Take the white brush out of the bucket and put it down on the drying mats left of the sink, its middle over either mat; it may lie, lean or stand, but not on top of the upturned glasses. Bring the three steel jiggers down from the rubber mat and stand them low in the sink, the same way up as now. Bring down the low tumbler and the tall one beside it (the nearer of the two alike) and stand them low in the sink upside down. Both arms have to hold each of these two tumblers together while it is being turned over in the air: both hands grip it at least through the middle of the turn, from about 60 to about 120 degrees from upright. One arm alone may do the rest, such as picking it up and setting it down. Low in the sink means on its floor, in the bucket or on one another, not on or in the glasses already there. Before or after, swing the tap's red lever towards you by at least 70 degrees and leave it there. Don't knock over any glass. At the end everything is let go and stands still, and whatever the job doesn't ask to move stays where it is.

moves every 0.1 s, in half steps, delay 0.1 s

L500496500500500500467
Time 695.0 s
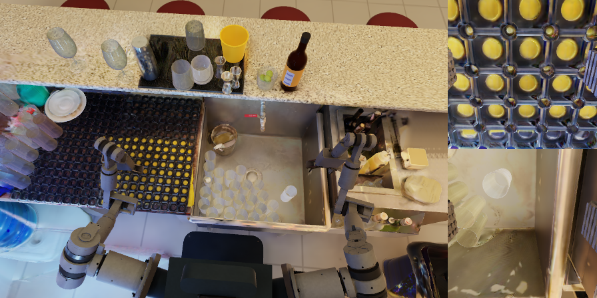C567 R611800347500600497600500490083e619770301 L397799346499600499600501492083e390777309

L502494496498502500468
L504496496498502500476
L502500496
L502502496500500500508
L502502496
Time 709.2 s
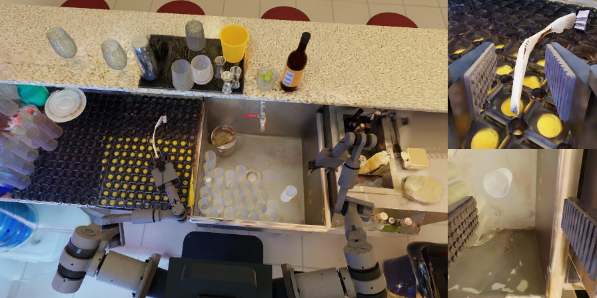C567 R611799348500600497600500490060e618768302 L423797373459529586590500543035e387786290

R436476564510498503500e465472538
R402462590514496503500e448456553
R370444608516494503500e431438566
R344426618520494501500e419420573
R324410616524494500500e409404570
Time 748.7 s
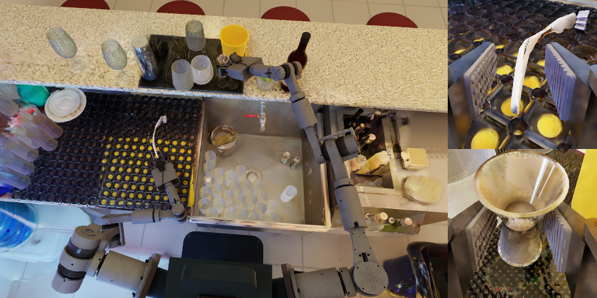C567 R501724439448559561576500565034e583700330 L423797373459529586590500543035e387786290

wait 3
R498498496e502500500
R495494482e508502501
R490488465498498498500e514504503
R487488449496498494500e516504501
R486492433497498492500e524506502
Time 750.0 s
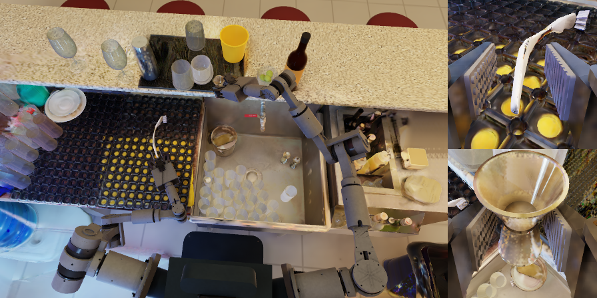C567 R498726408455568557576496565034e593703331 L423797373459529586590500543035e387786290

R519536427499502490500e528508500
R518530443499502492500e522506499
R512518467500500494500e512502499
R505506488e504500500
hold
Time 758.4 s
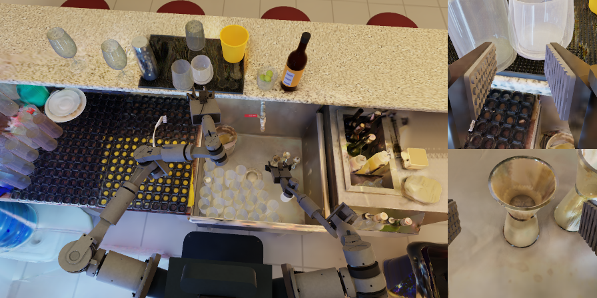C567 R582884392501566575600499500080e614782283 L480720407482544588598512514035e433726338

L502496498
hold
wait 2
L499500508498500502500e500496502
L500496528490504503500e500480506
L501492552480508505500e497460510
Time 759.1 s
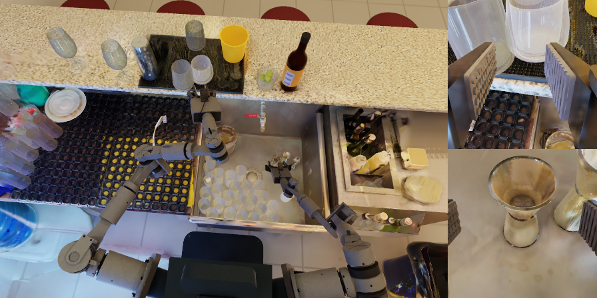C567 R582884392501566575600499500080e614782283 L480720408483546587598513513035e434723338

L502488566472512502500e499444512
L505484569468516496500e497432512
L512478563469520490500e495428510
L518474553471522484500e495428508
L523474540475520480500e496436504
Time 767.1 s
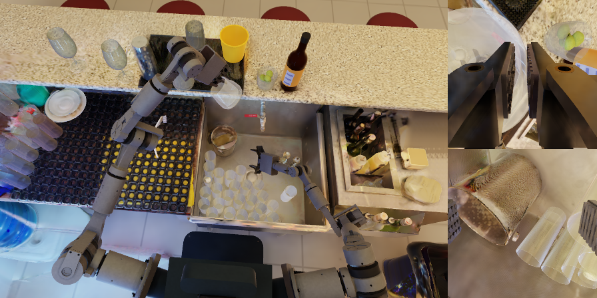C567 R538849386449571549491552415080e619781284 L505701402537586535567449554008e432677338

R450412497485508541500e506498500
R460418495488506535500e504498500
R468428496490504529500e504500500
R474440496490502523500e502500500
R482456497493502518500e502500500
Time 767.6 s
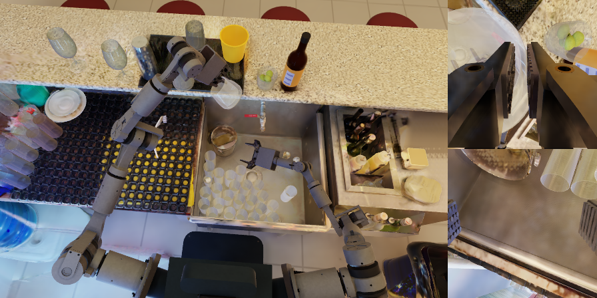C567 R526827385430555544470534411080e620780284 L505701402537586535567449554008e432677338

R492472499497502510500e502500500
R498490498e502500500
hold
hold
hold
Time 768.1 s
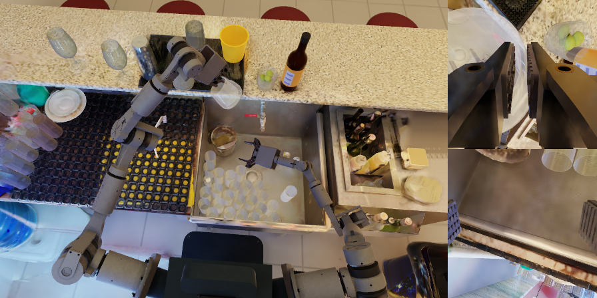C567 R525823385428553544468531411080e620780285 L505701402537586535567449554008e432677338

hold
R489468509506500506500e498498504
R464384530517500521500e493496512
R443280546529500540500e487492521
R439192544541498553500e480490529
R457150519544496559500e478488531
R482292503526498536500e487492517
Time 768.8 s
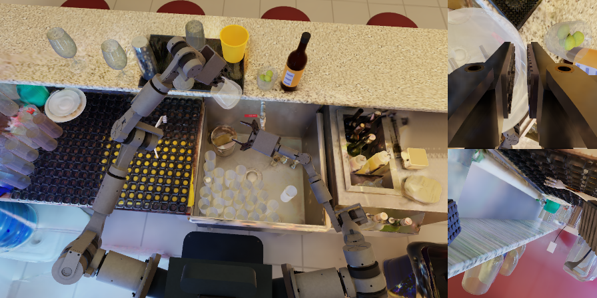C567 R514762393415509552455540420080e618778288 L505701402537586535567449554008e432677338

R497304484526498534500e489492515
R511246463533496544500e485490519
R519250451531496542500e484488523
R517354463518496525500e489492513
R507446484507498511500e496498506
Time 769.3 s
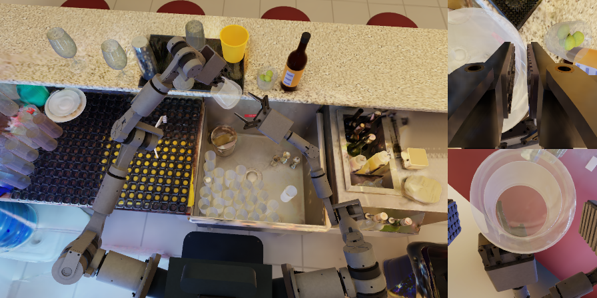C567 R516712387417472549444541428080e614776293 L505701402537586535567449554008e432677338

R502490498
hold
hold
hold
R490502503e492500503
R467508512498502500500e476500506
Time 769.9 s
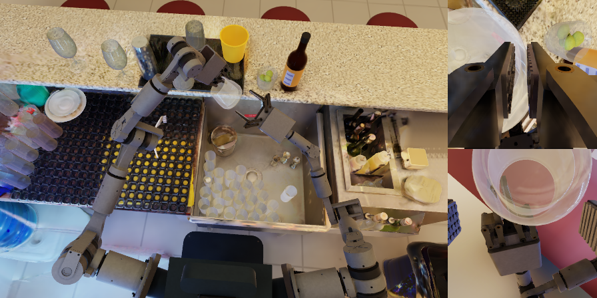C567 R517709386418469548443541429080e613776294 L505701402537586535567449554008e432677338

R463508512e472500506
R480502505e484500503
R494500502
hold
hold
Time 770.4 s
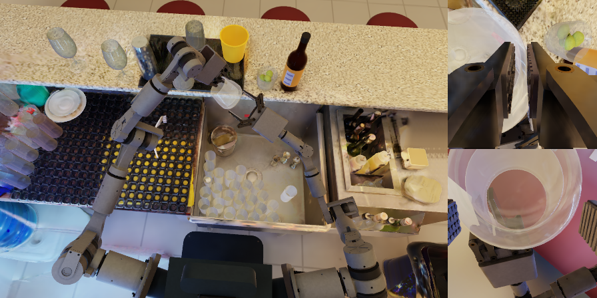C567 R511710387418469548443540428080e607776295 L505701402537586535567449554008e432677338

hold
R487496515e475498508
R457492543498502500500e430492521
R447490545e420488525
R469490518e457492511
R492494501
hold
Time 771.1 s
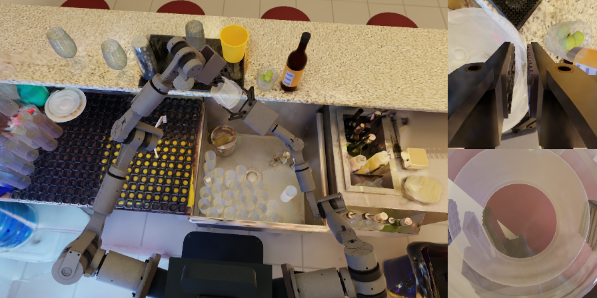C567 R503709394418470549442539429080e597774298 L505701402537586535567449554008e432677338

hold
hold
R500500500500500500460
R500500500500500500460
R502500500500500500460
R502500500500500500460
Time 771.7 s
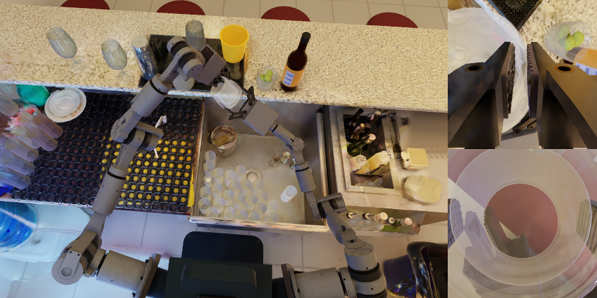C567 R503709394419470549442539429077e599773299 L505701402537586535567449554008e431678338

R500502500500500500460
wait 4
R502502498495500484490 L498502500497500484493
R504504498490500467490 L496504500492500467493
R506500496490500463490 L490508501488500463493
R506498496490500463490 L490512501488500463493
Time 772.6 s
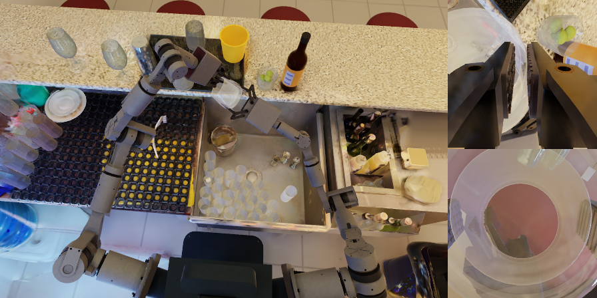C567 R504709394415484551448545427077e609766305 L505701402550581532558441557008e423685342

R506498498490500463490 L490512501490500463493
R506496498492500463490 L490512501490500463493
R504494496492500463490 L490512501488500463493
R504494496490500463490 L490514499488500463493
R504494498490500463490 L492514499490500463493
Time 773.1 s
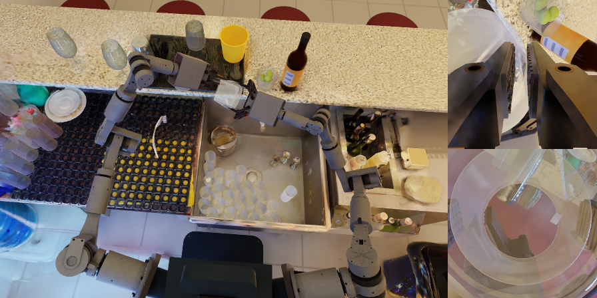C567 R505710393416519550465552422077e620743319 L503703402575562526535431563008e406706347

R504492498492500463490 L492514499490500463493
R502492498492500463490 L492514499490500463493
R500492498490500465490 L494516500490502465493
R498492498495500480490 L494512502493500480493
R498492498495500482490 L496510500493500482493
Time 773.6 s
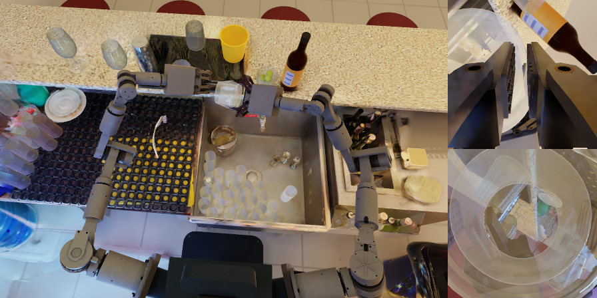C567 R506710392427550547484554417077e615716329 L502706402591535521511429569008e396729343

R500498498493500478490 L498508498494500476493
R500494498493500480490 L496510500493500478493
R498494498493500480490 L496510500493500480493
R498494498495500480490 L498508500493500480493
R498494498495500482490 L498508500495500482493
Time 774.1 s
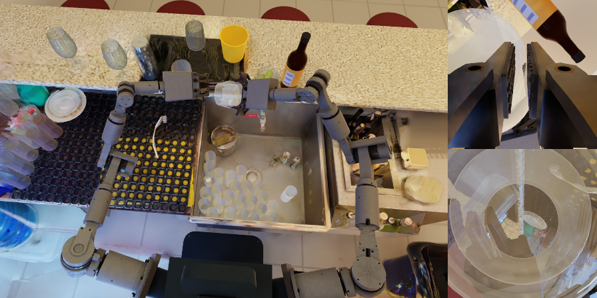C567 R507710392439566543495551414077e607702331 L501707402596517520497432573008e395742339

R498494498495500484490 L498508500495500484493
R496494498497500486490 L498506498497502484493
R496496498497500488490 L500506498497502486493
R498496498495500488490 L500506500495500486493
R498496498495500486490 L498506500495500486493
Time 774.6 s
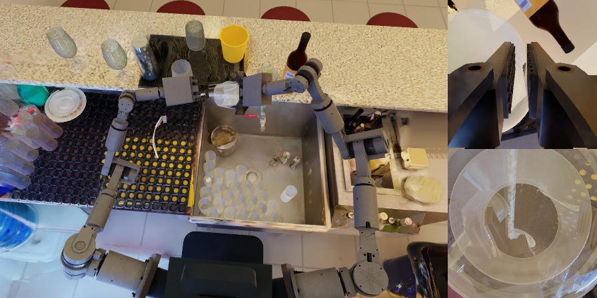C567 R507710392450576540502548412077e599692331 L501708402598504519488436576008e396750334

R496496498497500488490 L500506498497500488493
R496496498499500492490 L500504500499500492493
R498498500497500492490 L500504500497500490493
R498498500497500488490 L500504500497500488493
R496496498497500486490 L500506498497500486493
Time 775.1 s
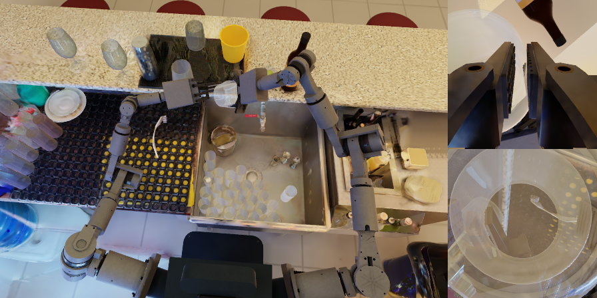C567 R507710391458583538507544411077e592684329 L501709401598494519481440578008e398757331

R496496496497500488490 L498506498497500486493
R496496498495500488490 L500506498497500486493
R496498500497500490490 L500504500497500490493
R496496498 L500502500498500496529
L500500500500500500529
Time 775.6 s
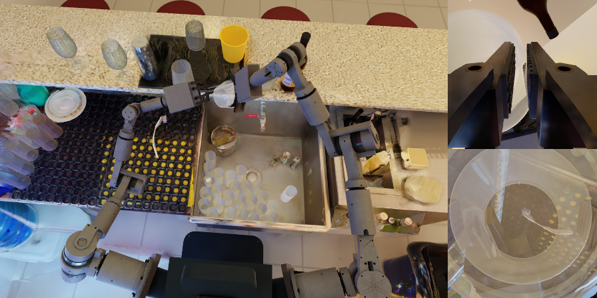C567 R507710391467587536511541409077e584678327 L501710401597485519476444579009e401762327

L500500500502500500526
L500502498502500500509
hold
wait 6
L478508501e486506495
L438524498e463516485
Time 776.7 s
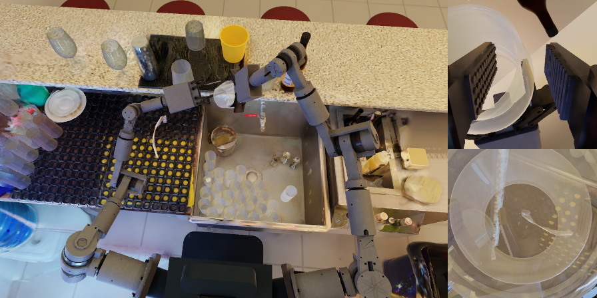C567 R507710391467588535511541409077e584678327 L500710400597484518476444579035e399762326

L428528497e457520481
L460516501e477510488
L490504501
hold
hold
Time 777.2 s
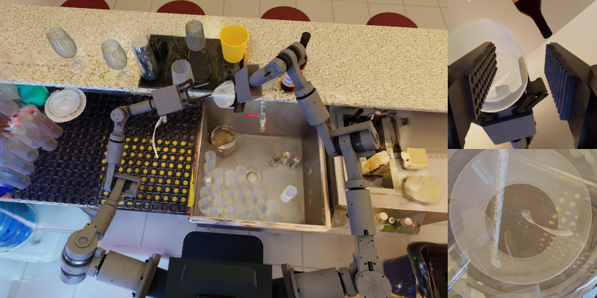C567 R507710391467588535511541409077e587680327 L490713401597484520474444579035e394765324

hold
R508508505502498500490e512508505
R535532518504490496490e541526513
R572566531509480493490e579550519
R606604531509472489490e619572518
R629640515509464485490e644584508
R645668486505460480490e661590489
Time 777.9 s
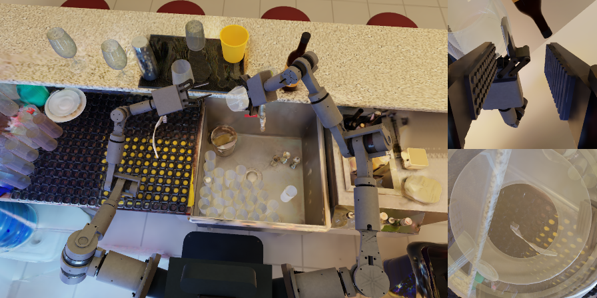C567 R525730396465587534534546418077e606691328 L490713401597484520474444579035e394765324

R652686448499456478490e662584469
R646688412493454480490e656574450
R634676385489458483490e640558439
R613648375487464487490e616540438
R586608388487470491490e586524448
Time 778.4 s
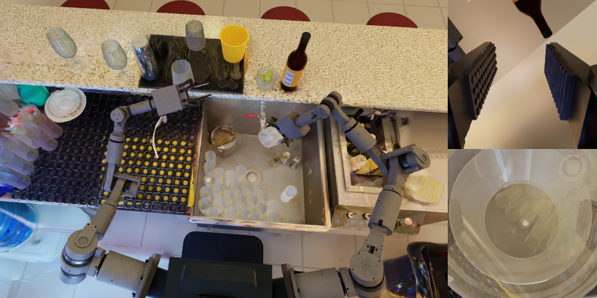C567 R559775372469594515571534438077e641708320 L490713401597484520474444579035e394765324

R551562427492482495490e548512467
R522524473496496498490e519504487
R504504496
hold
hold
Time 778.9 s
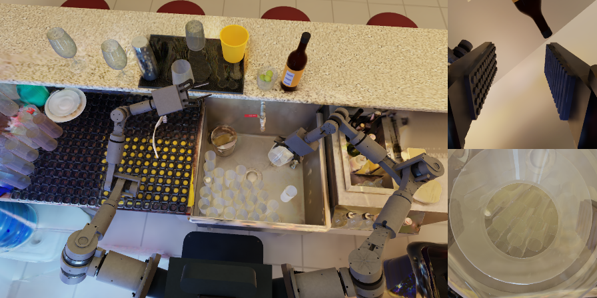C567 R566782363470595509576530442077e650710314 L490713401597484520474444579035e394765324

hold
R498508502e500502500
R493530508502496500490e494510504
R487558515502492502490e488522505
R480588523502492502490e481532509
R482618525504490500490e473542510
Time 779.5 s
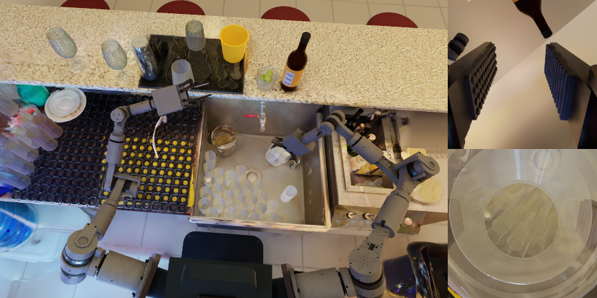C567 R563793367468594510578532446077e647715315 L490713401597484520474444579035e394765324

R488642525506486498490e469548510
R499662522508482495490e465554510
R511676517513480491490e461558507
R523684510515476487490e460560505
R536684502519470481490e456562503
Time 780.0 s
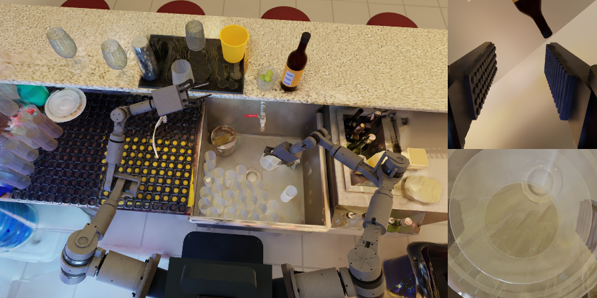C567 R564831373471594515587533463077e640726317 L490713401597484520474444579035e394765324

R544674497521466479490e454560499
R548656495524460478490e454558497
R550638495526458476490e454556495
R544618497526458478490e456550493
R536596496524458478490e460546493
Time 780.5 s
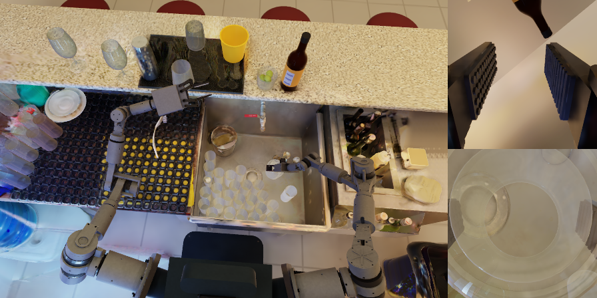C567 R578875374483594530598516508077e628742316 L490713401597484520474444579035e394765324

R530572498521460479490e464538492
R518552499517466485490e472530492
R512534503513476489490e478522495
R504520500507486492490e486514497
R500508500502494498490e494506500
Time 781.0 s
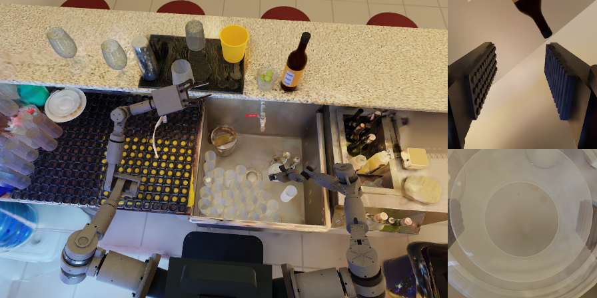C567 R582887375485591539594500535077e621749314 L490713401597484520474444579035e394765324

hold
hold
hold
hold
R500510498
R502520494
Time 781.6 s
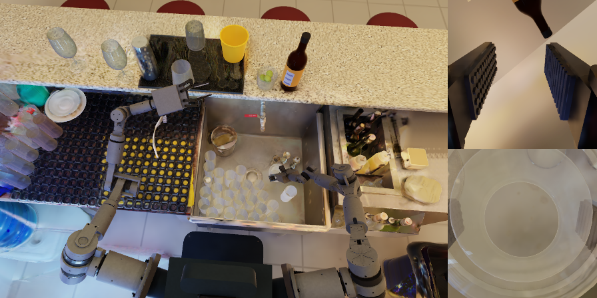C567 R582888375485591540593500536077e621751314 L490713401597484520474444579035e394765324

R500518496
R500512498
R500506500
R500504498
R500502498500500500514
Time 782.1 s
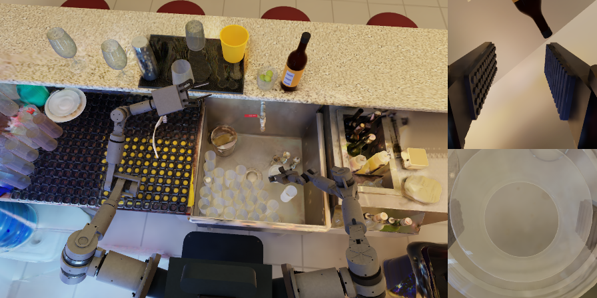C567 R582891374485591539593500536077e620754312 L490713401597484520474444579035e394765324

R500500500500500500505
R500500500500500500505
hold
hold
hold
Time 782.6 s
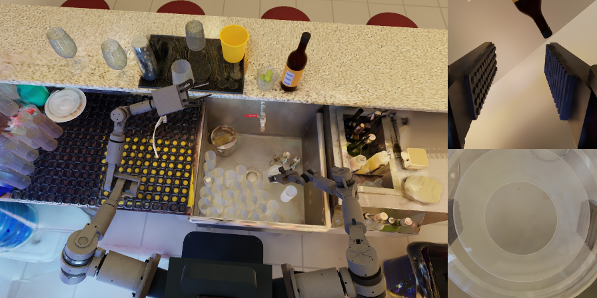C567 R582891374485591539593500536078e620753312 L490713401597484520474444579035e394765324

R502492496
R505484492
R501480492
R504480494
R502480494
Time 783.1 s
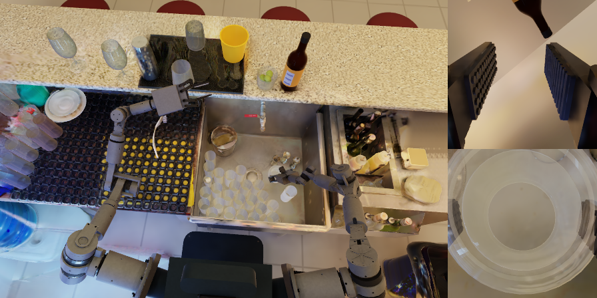C567 R582888373484590540594501535078e621749315 L490713401597484520474444579035e394765324

R504480494
R503480492
R505480492
R504478494
R504478494
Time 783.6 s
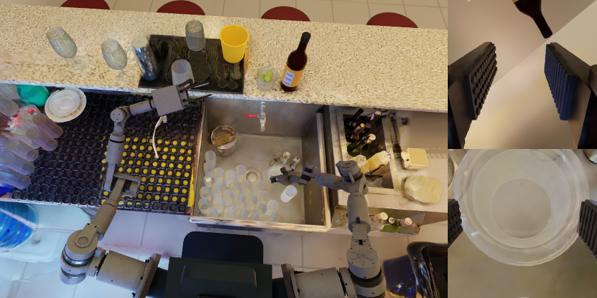C567 R583883371484591539593501536078e625744316 L490713401597484520474444579035e394765324

R502488496
hold
hold
hold
L508500495509502509500e499490508
L527498486534504528500e498460532
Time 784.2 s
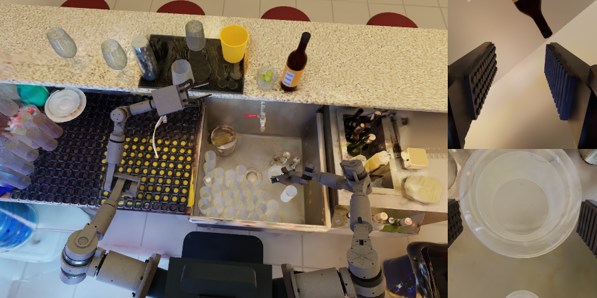C567 R583881370484591539593501536078e627743316 L491713400597486518477442578035e394760327

L537496484562506554500e494420558
L522496497585508576500e489382575
L488490523600506589500e487356577
L444476554600502593500e484344565
L405452574592498592500e483344549
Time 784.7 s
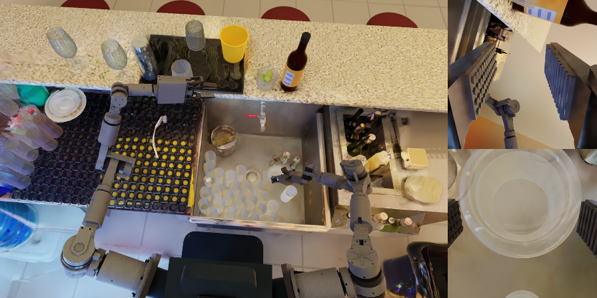C567 R584881370484591539593501536078e627743316 L491714403588541524539409513035e392736340

L385430576577492581500e482358531
L392426563556490562500e483390515
L425446537534492538500e490432505
L471474514513496515500e496472502
L496494502
